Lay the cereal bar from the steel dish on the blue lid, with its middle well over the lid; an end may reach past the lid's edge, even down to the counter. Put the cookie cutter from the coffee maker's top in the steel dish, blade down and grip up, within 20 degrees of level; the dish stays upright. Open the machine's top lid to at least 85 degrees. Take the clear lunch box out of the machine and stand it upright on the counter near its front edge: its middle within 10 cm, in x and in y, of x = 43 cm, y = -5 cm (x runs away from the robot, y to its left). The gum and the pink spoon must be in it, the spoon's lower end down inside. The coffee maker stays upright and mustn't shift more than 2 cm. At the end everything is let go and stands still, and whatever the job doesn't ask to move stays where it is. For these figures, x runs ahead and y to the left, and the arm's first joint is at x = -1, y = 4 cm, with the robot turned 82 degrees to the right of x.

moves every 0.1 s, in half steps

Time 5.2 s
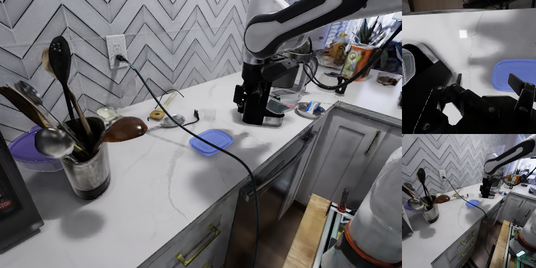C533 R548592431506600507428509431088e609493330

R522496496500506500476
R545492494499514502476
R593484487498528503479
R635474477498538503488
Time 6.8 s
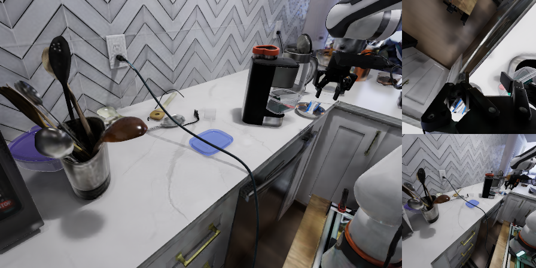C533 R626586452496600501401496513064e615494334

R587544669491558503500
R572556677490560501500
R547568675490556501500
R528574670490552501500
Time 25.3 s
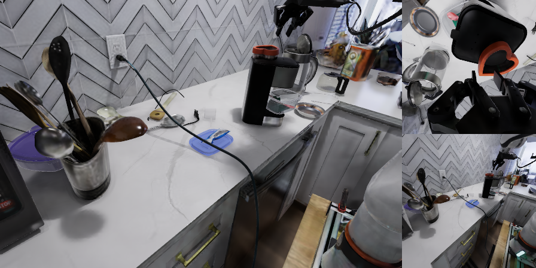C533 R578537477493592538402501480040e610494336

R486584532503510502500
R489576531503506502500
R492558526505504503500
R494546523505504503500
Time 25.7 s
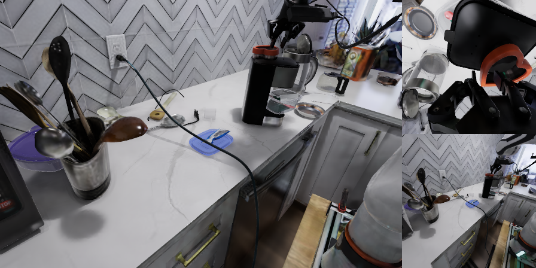C533 R577548481495592538402502482040e608494339

R496528514506502506500
R494518508506502506500
R495510504506502506500
R495506504506502506500
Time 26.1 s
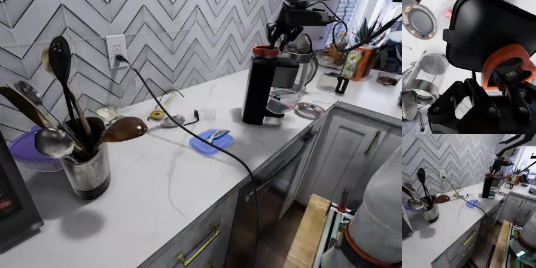C533 R577550483495592538402503482040e607494340

R496506502506502506460
R496506502506502506460
R496506499503502507464
R496504495501502506473
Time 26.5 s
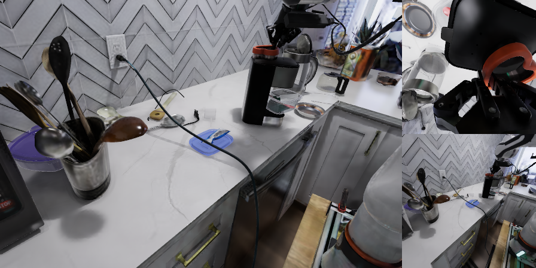C533 R576551484495592540402502483015e607494340

R497500493501500506482
R499498494501500503488
R499498494499500502488
R499498497499500502488
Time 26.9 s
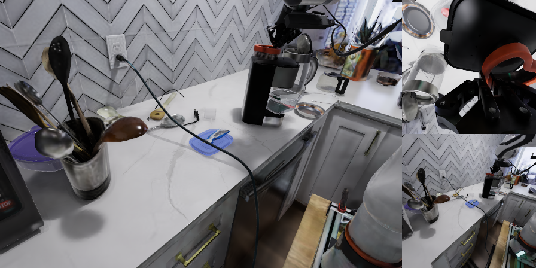C533 R576551483493591540401500483012e608494339

hold
hold
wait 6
R502476501
R502454501
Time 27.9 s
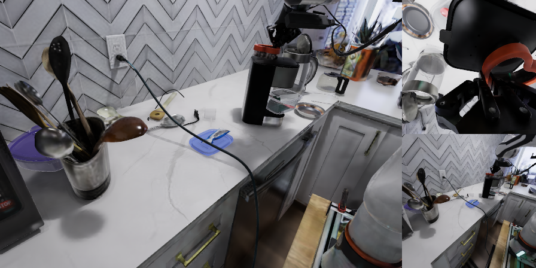C533 R576550483493591540401500483012e608494339

R540436515499498497490
R576426527
R621450542501494496490
R651476555501494496490
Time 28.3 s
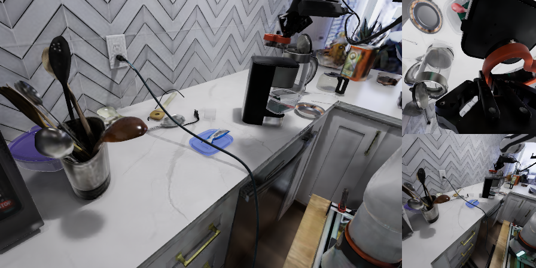C533 R587541486492591542401499483012e609494340

R664502564500492493490
R665516569498492492490
R660534570499492490490
R654548569501492488490
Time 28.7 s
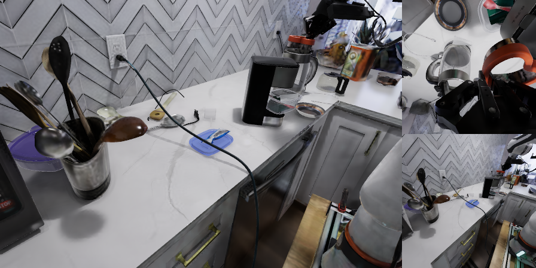C533 R613543493491590542402499481012e609495346

R641578558501490488490
R630602550502490489490
R608630536503492488490
R588650520505492489490
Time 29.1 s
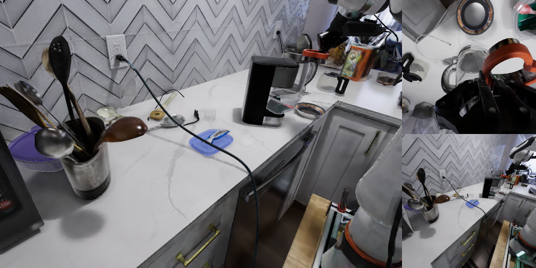C533 R632558498493591542403502477012e608497354

R569666505504492491490
R557672494504492493490
R547666491504492493490
R539660492504492493490
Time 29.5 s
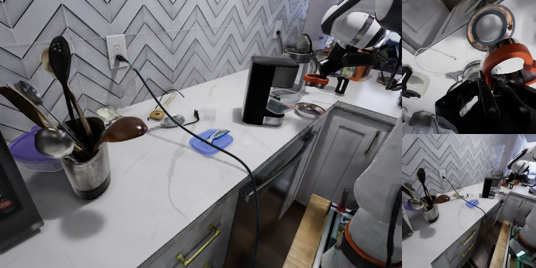C533 R640583497493590542403504475012e606500360

R524628497504492493490
R515598503504494493490
R508556506504496493490
R507526507503496495490
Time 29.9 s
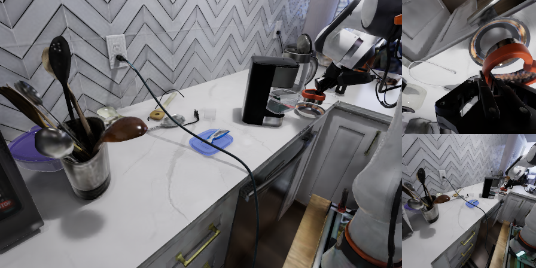C533 R641598496494590542404506474012e604502365

R507508504504496498490
R507500504504496498490
R509500504
R507500504
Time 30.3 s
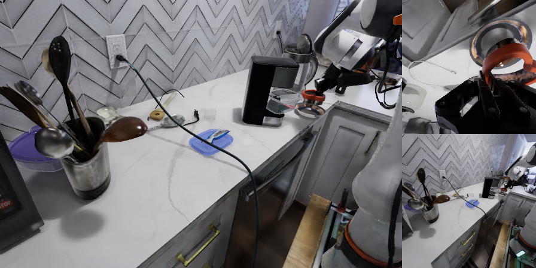C533 R642599497494590543404507473012e604502365

R505500503
hold
hold
hold
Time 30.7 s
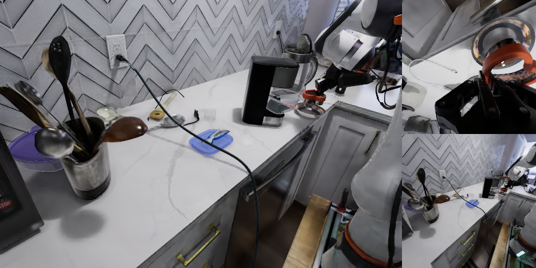C533 R642599497494590544404508472012e605502366

hold
hold
R499516497
R498534496
R499556494
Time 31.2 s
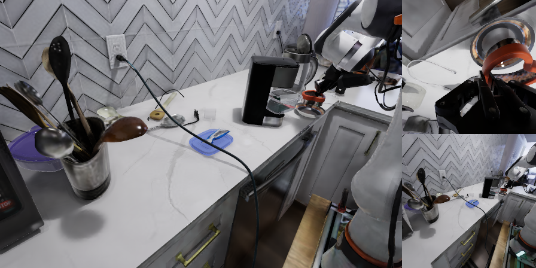C533 R642600497494589544404507472012e605503366

R501572496
R502568497
R504558501
R505536503
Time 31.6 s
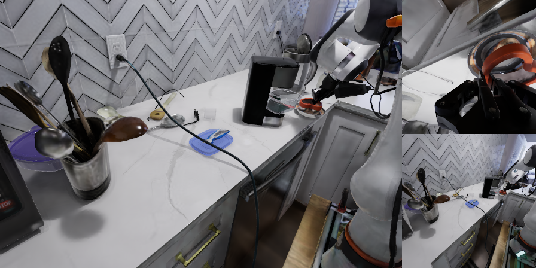C533 R641610496494590544404507472012e604504369

R505518503
R502506504
R503504502
R502504504498500499524
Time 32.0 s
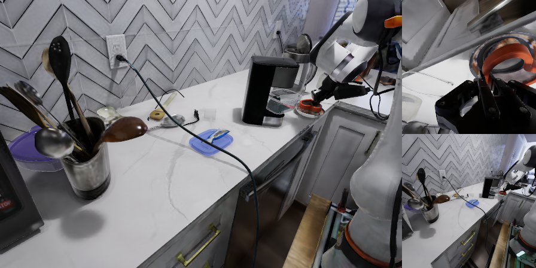C533 R642611496494590544404507472012e604505370

R502504504498500499524
R502504504498500499523
R502504504500500500514
R502504504500500500505
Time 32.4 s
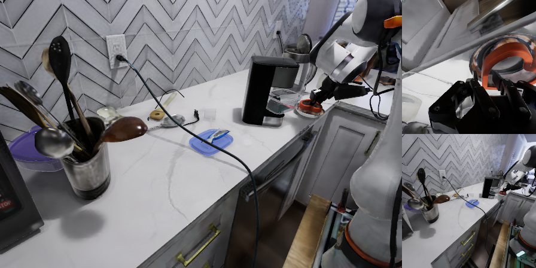C533 R642611496494590544404507472035e604505370

R502502504
R502500504
R499498504
R499498504
